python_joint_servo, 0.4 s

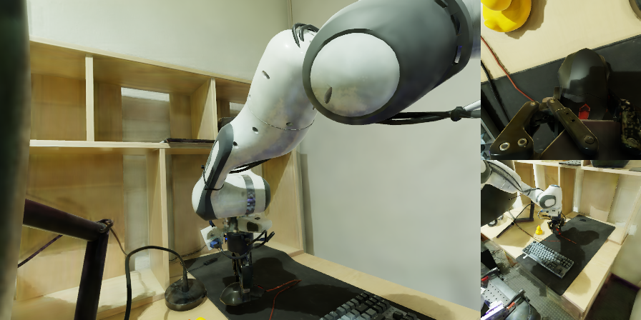R joints 34 53 -41 -89 40 126 91, 697 25 54, 0 0 -100, 93 -38 0, 64. Camera 160 389 377, 82 -57 6, -57 -82 -5
arm.servo_j([0.600, 0.932, -0.711, -1.547, 0.690, 2.208, 1.591])
arm.gripper.move(0.064)

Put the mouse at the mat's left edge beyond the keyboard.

arm.servo_j([0.565, 1.001, -0.685, -1.482, 0.710, 2.219, 1.612])
arm.gripper.move(0.024)
